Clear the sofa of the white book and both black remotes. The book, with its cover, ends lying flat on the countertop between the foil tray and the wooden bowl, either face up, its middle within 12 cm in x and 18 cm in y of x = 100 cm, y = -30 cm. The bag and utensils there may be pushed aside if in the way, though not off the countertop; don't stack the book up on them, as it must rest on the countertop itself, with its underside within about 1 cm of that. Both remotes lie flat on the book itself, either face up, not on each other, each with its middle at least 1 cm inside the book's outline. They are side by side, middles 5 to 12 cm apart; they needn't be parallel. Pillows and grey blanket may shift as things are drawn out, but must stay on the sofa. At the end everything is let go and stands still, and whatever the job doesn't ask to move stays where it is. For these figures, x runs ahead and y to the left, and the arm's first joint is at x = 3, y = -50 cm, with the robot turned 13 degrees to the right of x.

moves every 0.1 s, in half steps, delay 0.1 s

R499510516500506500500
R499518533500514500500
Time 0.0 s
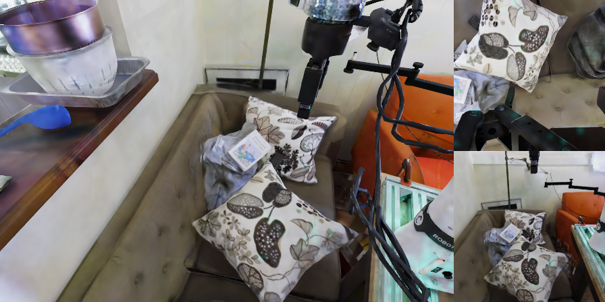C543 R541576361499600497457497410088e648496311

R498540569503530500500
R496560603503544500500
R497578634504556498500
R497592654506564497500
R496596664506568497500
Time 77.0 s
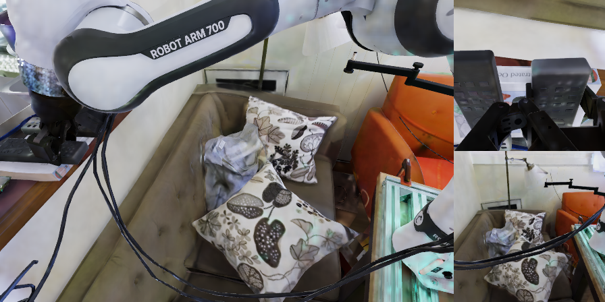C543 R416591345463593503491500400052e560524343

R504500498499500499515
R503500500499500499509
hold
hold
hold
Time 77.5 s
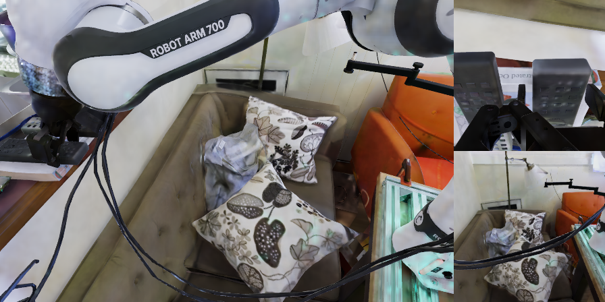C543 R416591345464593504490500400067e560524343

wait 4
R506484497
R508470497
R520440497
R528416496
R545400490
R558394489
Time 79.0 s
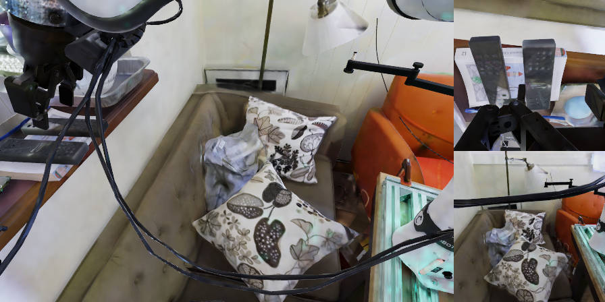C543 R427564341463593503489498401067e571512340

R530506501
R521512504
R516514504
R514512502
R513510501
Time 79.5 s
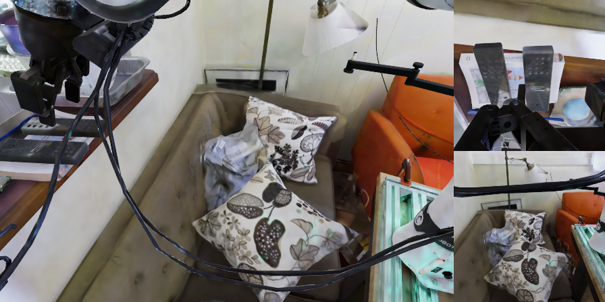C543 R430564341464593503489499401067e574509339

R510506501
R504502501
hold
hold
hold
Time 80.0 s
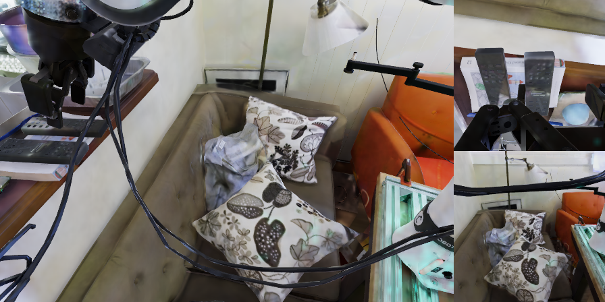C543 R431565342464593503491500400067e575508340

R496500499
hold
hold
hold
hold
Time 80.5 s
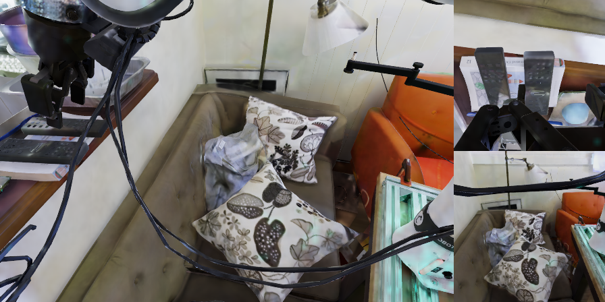C543 R431565341464593503491500400067e575508340

hold
hold
hold
hold
hold
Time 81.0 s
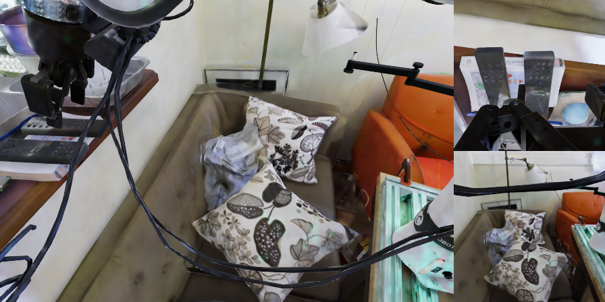C543 R431565341464593503491500400067e575508340

hold
hold
hold
hold
hold
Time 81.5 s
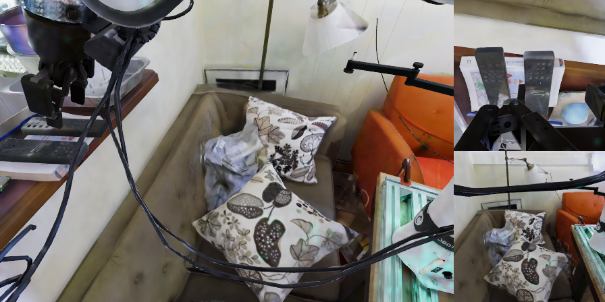C543 R431565341464593503491500400067e575508340

done
